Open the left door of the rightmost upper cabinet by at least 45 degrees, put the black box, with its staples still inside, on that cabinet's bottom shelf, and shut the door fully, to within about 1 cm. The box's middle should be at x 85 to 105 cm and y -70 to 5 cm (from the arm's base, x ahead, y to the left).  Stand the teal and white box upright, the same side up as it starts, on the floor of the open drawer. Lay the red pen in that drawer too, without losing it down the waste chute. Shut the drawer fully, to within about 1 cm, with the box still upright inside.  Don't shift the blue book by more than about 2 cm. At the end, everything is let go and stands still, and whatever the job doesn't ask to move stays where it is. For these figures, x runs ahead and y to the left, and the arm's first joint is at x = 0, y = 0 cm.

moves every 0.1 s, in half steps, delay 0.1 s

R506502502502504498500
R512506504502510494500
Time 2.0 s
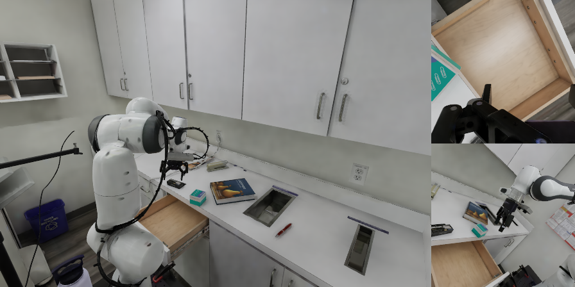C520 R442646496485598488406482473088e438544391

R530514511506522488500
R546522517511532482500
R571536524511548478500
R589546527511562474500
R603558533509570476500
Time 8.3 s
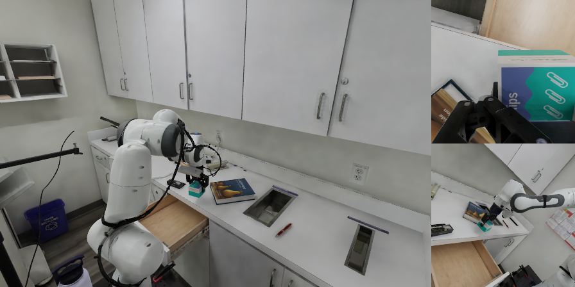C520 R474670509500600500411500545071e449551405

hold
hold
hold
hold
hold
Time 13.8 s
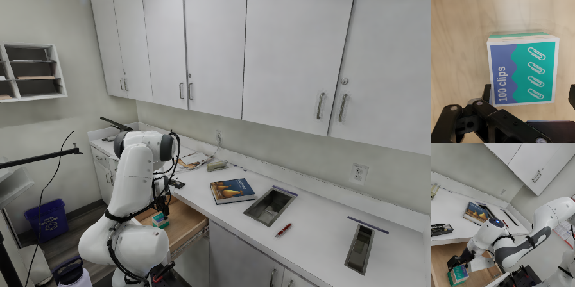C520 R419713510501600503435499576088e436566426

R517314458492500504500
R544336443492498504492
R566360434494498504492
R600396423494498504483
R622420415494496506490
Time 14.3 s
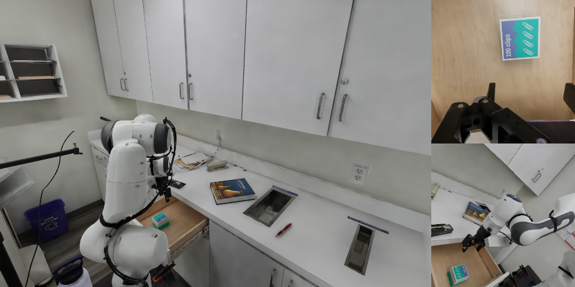C520 R426683509502600502436499577078e437552409

R641438410494496506481
R649446408494496506490
R651452408496496506482
R647456410496496506491
R645462412496496506488
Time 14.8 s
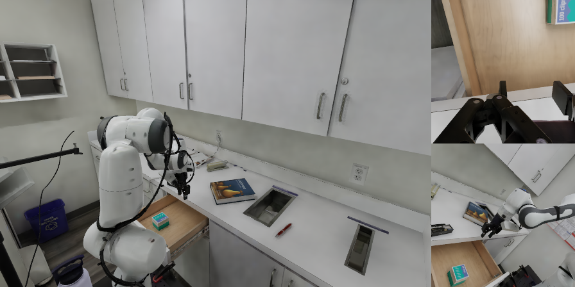C520 R457673498503600501436501577053e441546397

R643468414498496506500
R642476418498496508500
R642484420498496508500
R642488422498496508500
R642492426498496508500
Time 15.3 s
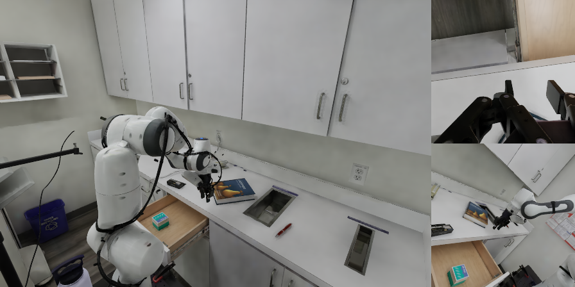C520 R490669485504600501436502577044e445545390

R642490434500496510500
R644492442500496510500
R648496448500496510500
R649502452500496510500
R651504454500496510500
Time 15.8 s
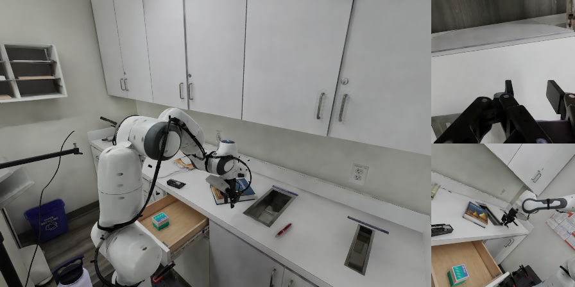C520 R521667471504600500436502577044e453546389

R653504456500496510500
R655504458500496510500
R657504460500496510500
R655508464502496510500
R653514466502494510500
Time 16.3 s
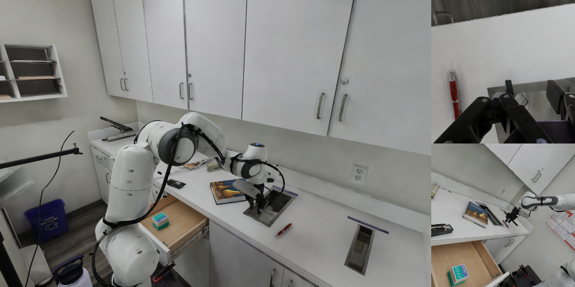C520 R553667459504600499437504577044e465551393

R641524472502494510500
R631532478504494510500
R604538487504496510500
R584540494504496510500
R556534504504496510500
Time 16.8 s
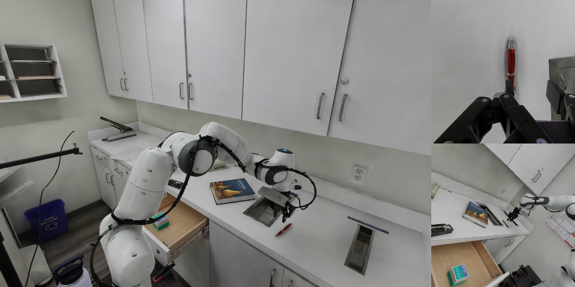C520 R579672450504600498437504577044e479561398

R536524509506494510500
R516512514506494508500
R504502514506496508500
R496498514506496508500
R492496512506496508500
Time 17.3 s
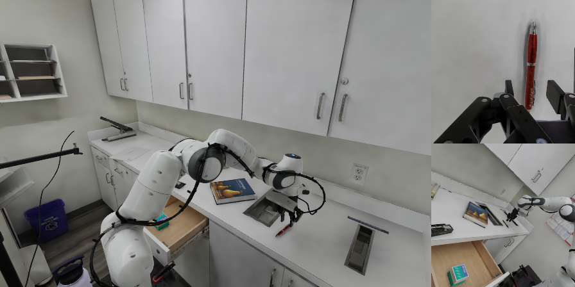C520 R586676449504600497436505577044e484567400

R490496512506496508500
R490498512506496510500
R492498510506498508500
R498500506504498504500
hold
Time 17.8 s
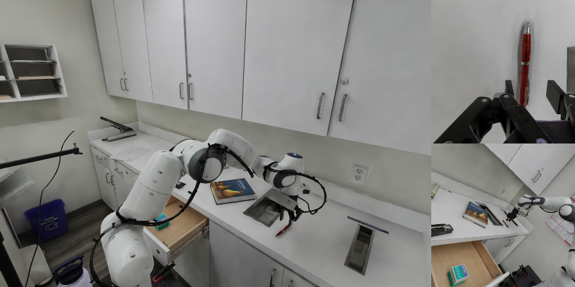C520 R585675451500600499435501576044e485568400

hold
hold
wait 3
R498506500
R498512500
R498528500
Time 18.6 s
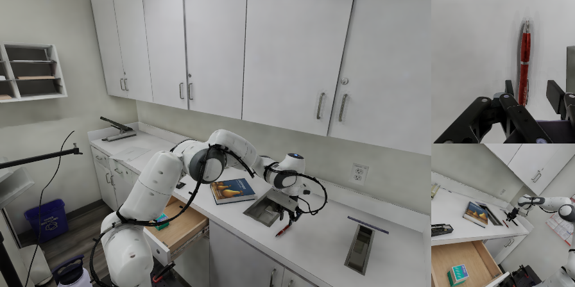C520 R585676451500600500435500576044e485568400

R498540500500498500500
R498554500
R502562502
R504558502
R504550502502498496500
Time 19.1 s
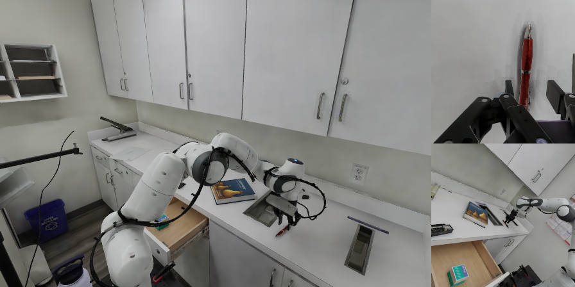C520 R584683451498600499434499575044e487571401

R504534502
R504520502
R500500500500500500500
hold
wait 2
R500500500500500500460
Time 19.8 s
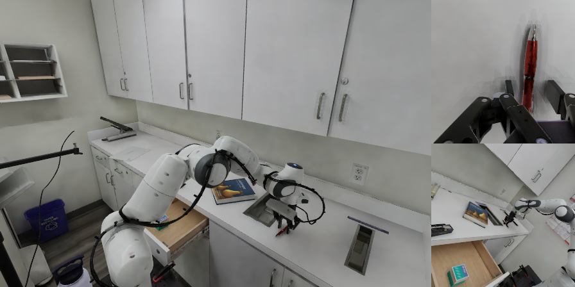C520 R584688451497600499434499575044e489573402

R500502500500500500460
R500502500500500500460
R496504500500500500469
R496506500500500500479
R496506500500500500488
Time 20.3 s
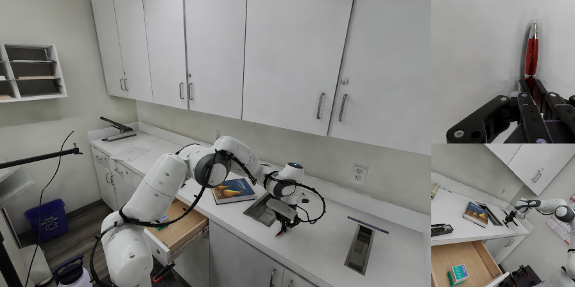C520 R585687451498600499434499575012e488573402

R496506500500500500488
R496506500500500500488
R496498500
R496490500
R496474500
R496456500500500498490
R496440500
R498426498502500496490
R498426496
R496434494
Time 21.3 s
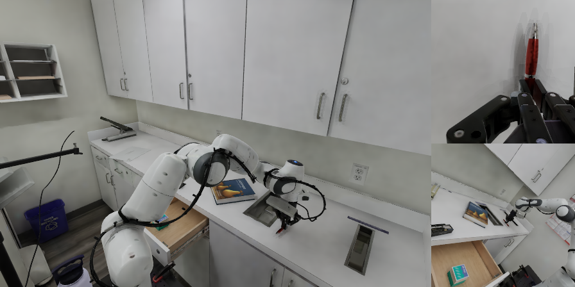C520 R585683452498600500434499575012e488571401

R494452492
R494466492
R494476492
R494480490
R496480492
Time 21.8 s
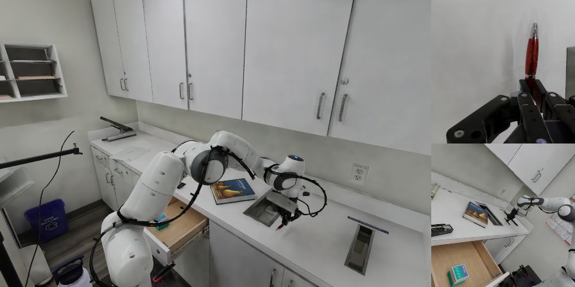C520 R585678452499600501434499575012e486569400

R496480492
R496480492
R496484490
R496490492
R498498492
R500502494
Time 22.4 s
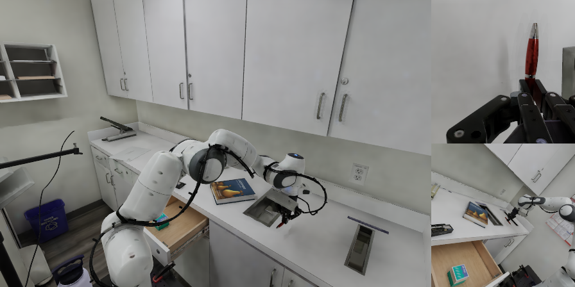C520 R584676452499600501434498575012e485568399

R502504496
R502502498
R504502500
R504500502
R504500502
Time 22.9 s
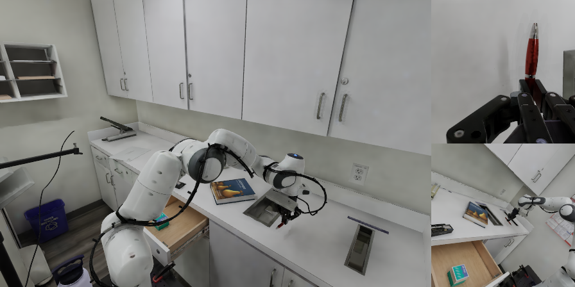C520 R584676451499600500434499575012e485567399

R504500502
R504500500
R504500500
R504500502
R504500502
R494502496
R486504490
R461508471
R437508452
R400510437
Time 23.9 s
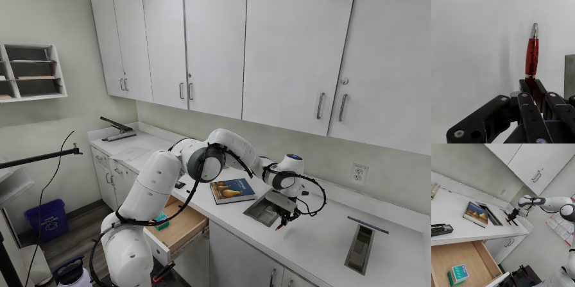C520 R582677449499600499434500575012e483565398

R372508428
R346504442
R329502457
R320498489
R318496515
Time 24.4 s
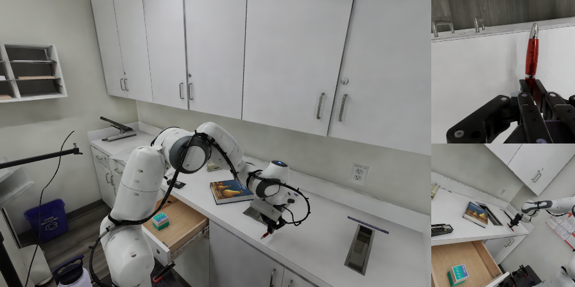C520 R561680440498600499433500575012e472555392

R317494541
R318494555
R322494561
R326494561
R332494561
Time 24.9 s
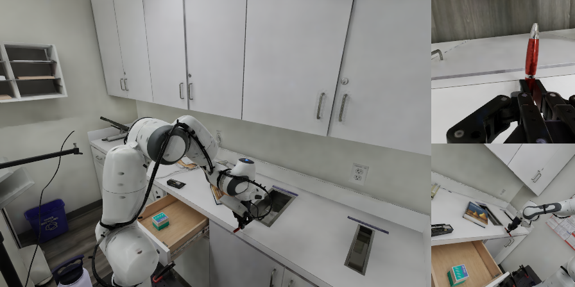C520 R528681450498600499433500574012e457546388

R334496561
R336496561
R338496561
R340496561
R342496562
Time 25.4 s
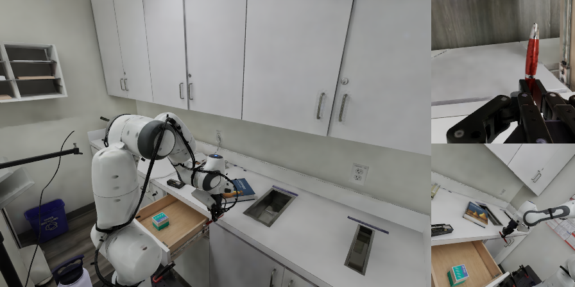C520 R496682463498600499433500574012e447544386

R344496564
R344496566
R350506564
R356514562
R374542556
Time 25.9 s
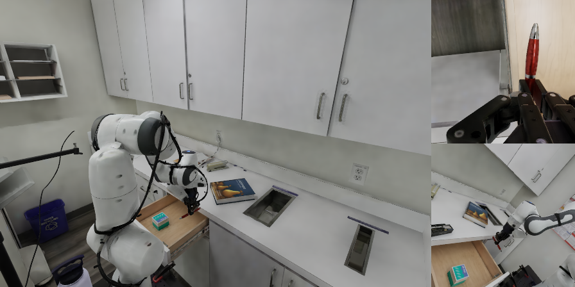C520 R465682476499600499433500574012e441543388

R390570553
R417602544
R437624538
R459636533
R475638531
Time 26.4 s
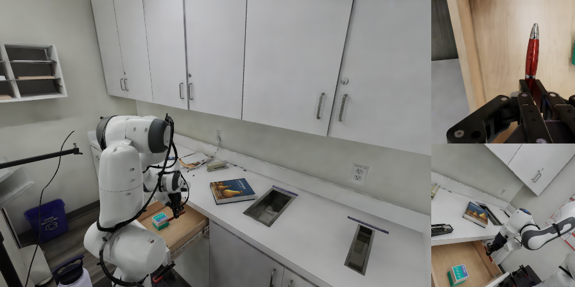C520 R446695481501600500433500574012e441547399

R489624528
R499610526
R501592524
R501578524
R501564522
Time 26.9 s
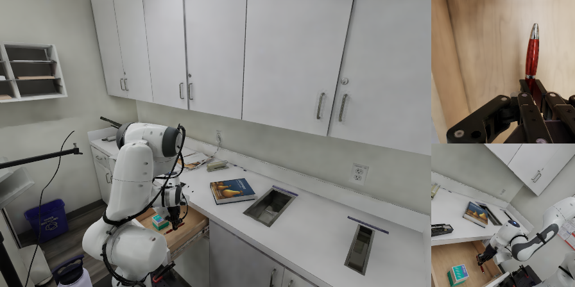C520 R443715482500600499433500574012e445557415

R501554522
R501544520
R501538518
R501530518
R502524516
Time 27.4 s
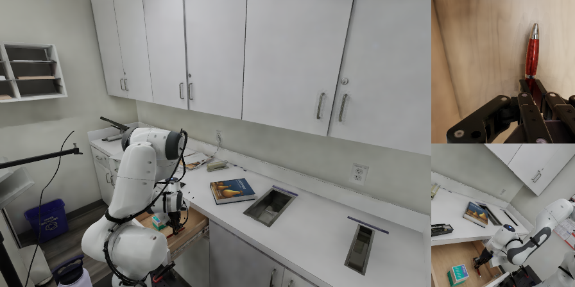C520 R443723483499600499433500574012e445563422

R502518516502502498516
R502512514502502498516
R502510514500502498516
R502508514500504500507
R502508514
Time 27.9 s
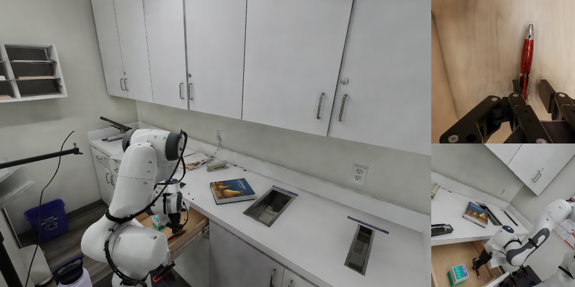C520 R443725483500600499433500574028e445564424

R504508512
R502508508
R502506504
R502504502
hold
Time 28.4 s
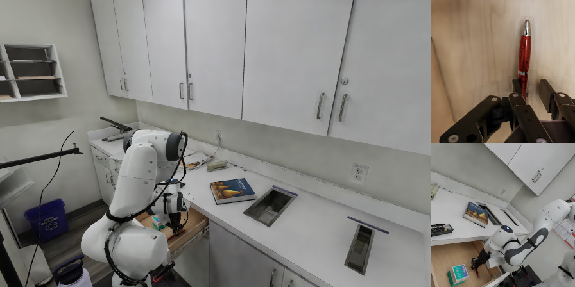C520 R443726485500600500434500575028e445565424

hold
hold
R500496498
R500498496
R500498496
R500498496
R500496498
R500496498
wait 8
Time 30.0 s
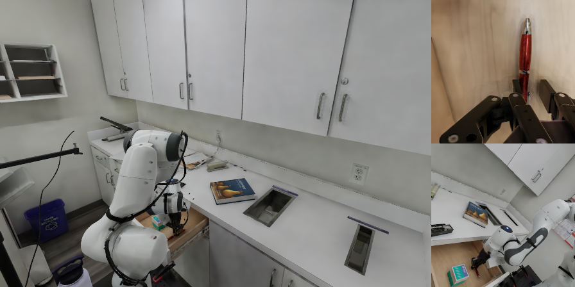C520 R444726485500600499434501575028e445565424

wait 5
R500488498
R500476498
R494444496
R488416494
R472382489502498500491
R458356485502498500491
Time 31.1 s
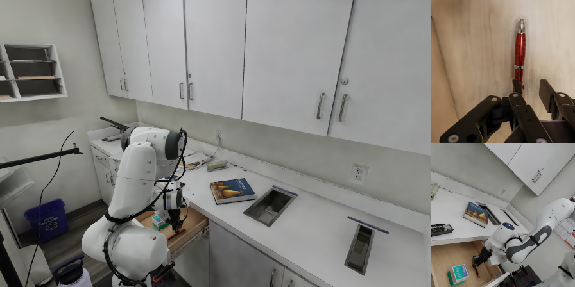C520 R442719485500600499434501575027e444561419

R431358472504496498487
R407368461504492498494
R379402449506488496491
R358430440508488494500
R336458435510484494493
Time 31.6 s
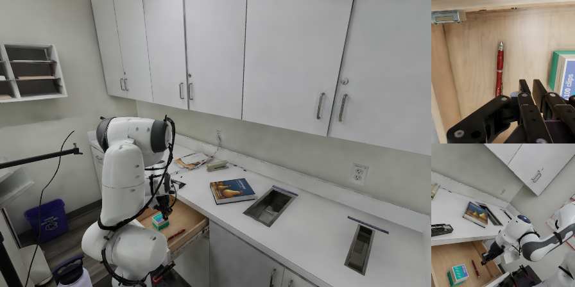C520 R428696482503600502429501571010e437548401

R328474433512482492500
R334492441514482492493
R339504451514482492500
R363528470514486496500
R380550487512488498500
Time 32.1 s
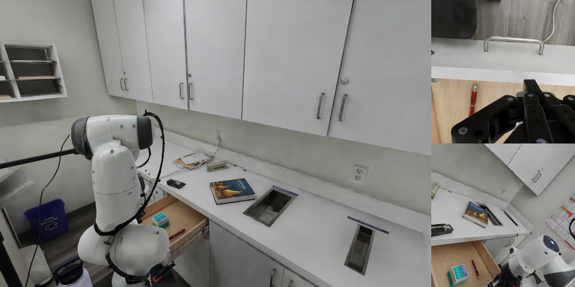C520 R398693469510599508421503561002e427545393

R416574508508492504500
R441590528504496506500
R471586547500500508498
R488576556500500508498
R496556556500500508498
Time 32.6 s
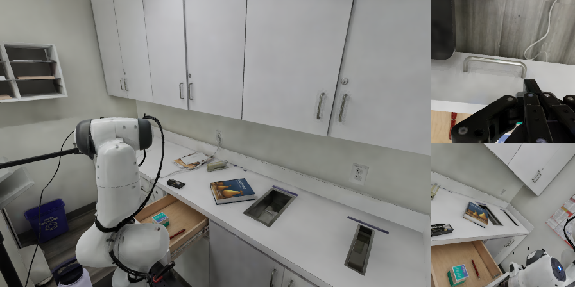C520 R389702468512598513418502558002e424549402

R498538554500500508498
R502524554502500506498
R508518558502498506498
R526516569504496504498
R544514587506498502498
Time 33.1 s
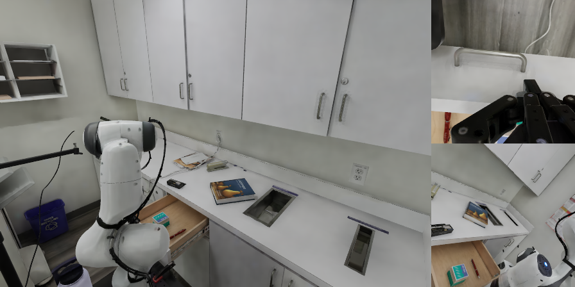C520 R392707475512599512419502559002e425553409

R565514612510498498498
R582514630514500496498
R596514645520500493498
R604514655522502489498
R606514657526504485498
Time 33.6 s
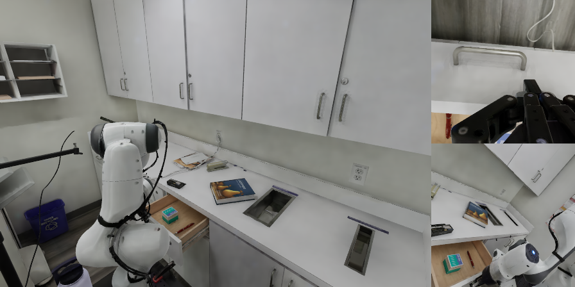C520 R405707489516597518420502560002e427556414

R604514657527506483498
R596514651526506485498
R588516647524504487498
R578516634520502489498
R568518626516500490498
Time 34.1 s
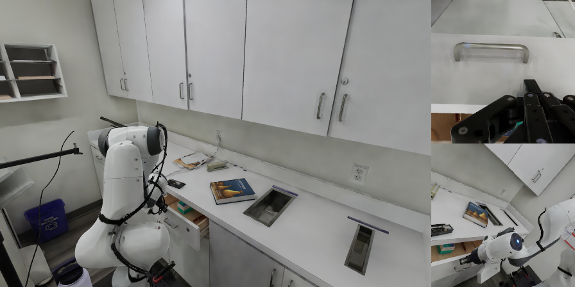C520 R426706512527591530424501565002e427561421

R553518608512498494498
R539518593508496498498
R524518575506494500498
R514518558504494502498
R505518546502492502498
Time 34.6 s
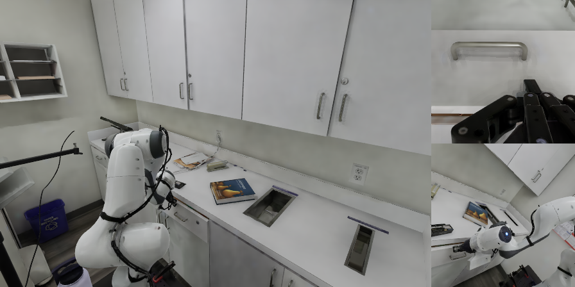C520 R437706526532588534426501567002e428567427

R499518538502492502498
R493518532500492504498
R491518528500492504498
R491518526500494504498
R489518526500494504498
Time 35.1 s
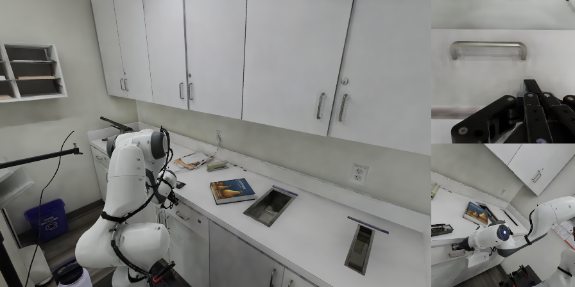C520 R438706528533588535425501567002e429568428

R489518526500494504498
R491516522500494504498
R491514520
R496510516
R500506510
